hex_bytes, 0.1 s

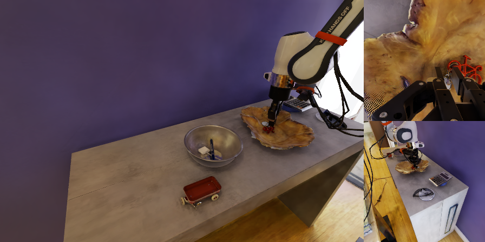R 381 417 642, 4 100 -1, -63 2 -78, 19. Camera 458, -1 53 85, 100 2 0

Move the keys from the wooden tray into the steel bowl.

8008047F97FD7F6805FF4
